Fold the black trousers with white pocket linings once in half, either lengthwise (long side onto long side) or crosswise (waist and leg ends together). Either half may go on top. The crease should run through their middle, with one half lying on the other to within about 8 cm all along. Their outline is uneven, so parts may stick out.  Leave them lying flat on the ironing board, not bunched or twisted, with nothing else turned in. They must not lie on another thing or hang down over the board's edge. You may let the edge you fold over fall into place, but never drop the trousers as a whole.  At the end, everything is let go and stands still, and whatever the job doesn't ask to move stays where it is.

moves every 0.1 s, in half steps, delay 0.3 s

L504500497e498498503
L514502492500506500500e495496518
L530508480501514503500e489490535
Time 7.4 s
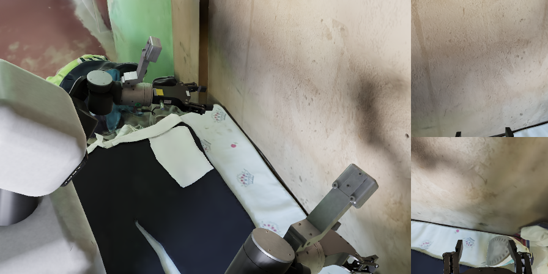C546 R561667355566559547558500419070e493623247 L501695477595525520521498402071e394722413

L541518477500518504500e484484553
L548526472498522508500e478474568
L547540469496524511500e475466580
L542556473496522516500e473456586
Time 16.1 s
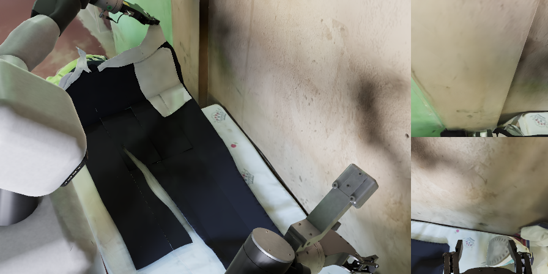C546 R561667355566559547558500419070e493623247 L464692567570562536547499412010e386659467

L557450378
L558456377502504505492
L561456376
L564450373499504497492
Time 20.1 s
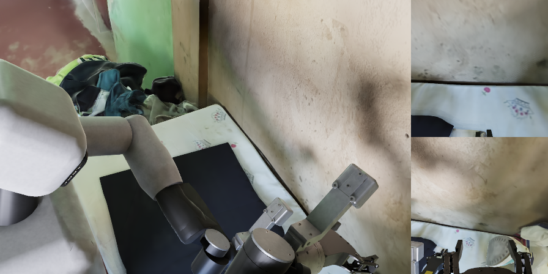C546 R561667355566559547558500419070e493623247 L551752395573562531546490412009e458688434

hold
hold
hold
L502500501501500498518
L502500501500500500518
L500502500500500500514
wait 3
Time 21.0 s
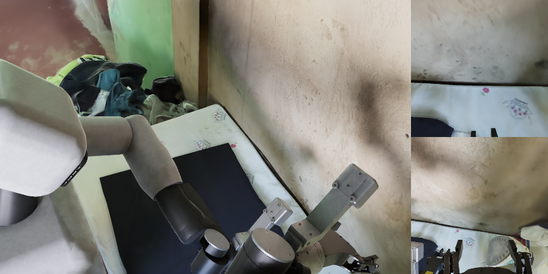C546 R561667355566559547558500419070e493623247 L551751395573561531546489412026e458688434

hold
L499468502500500500540
L498434503500500500540
L499400511500500500531
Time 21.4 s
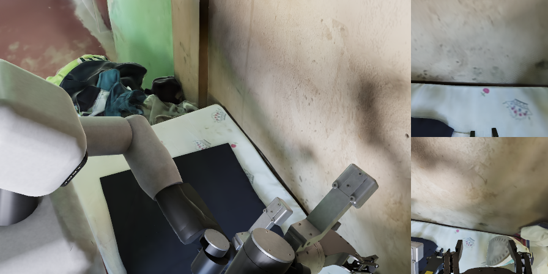C546 R561667355566559547558500419070e493623247 L552751395573561531546489412026e458687435

L496384516500500500512
L489374533496502495500
L481374547494502494500
L474382563491500492500
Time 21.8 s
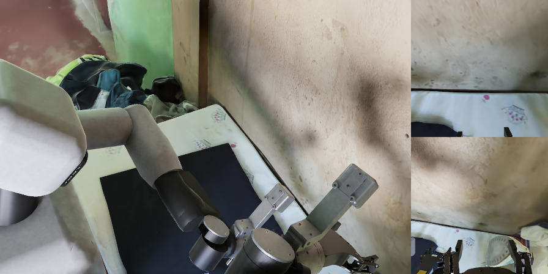C546 R561667355566559547558500419070e493623247 L550735397572562531547490412069e457681441

L473386565488500489500
L472404562487498490500e440440565
L475416557489500491500e441440556
L487448536497500494500
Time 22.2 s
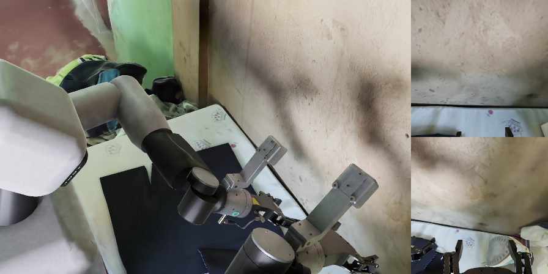C546 R561667355566559547558500419070e493623247 L545712408575561526545482413070e450670453

L497480514
hold
hold
hold
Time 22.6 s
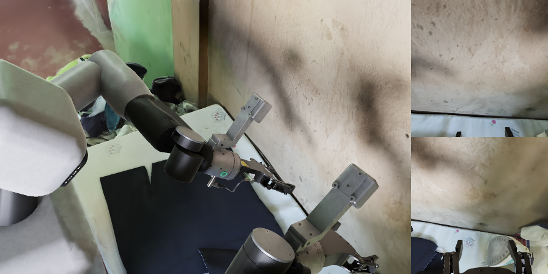C546 R561667355566559547558500419070e493623247 L542702416577559524545476414070e442663461

hold
hold
hold
hold
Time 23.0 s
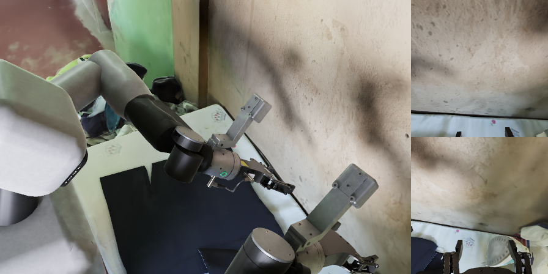C546 R561667355566559547558500419070e493623247 L542702416577559524545476414070e442663461

hold
hold
hold
hold
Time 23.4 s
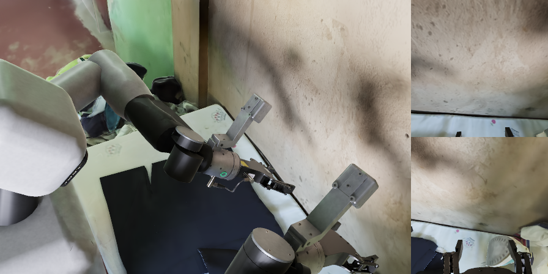C546 R561667355566559547558500419070e493623247 L542702416577560524545476414070e442663461

hold
hold
hold
hold
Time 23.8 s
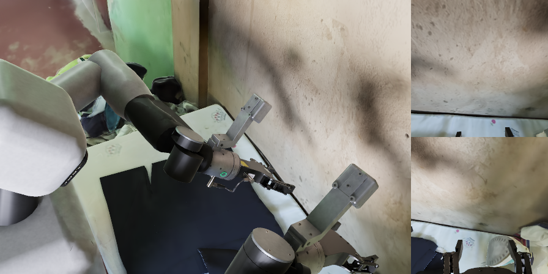C546 R561667355566559547558500419070e493623247 L542702416577560524545476414070e442663461

done
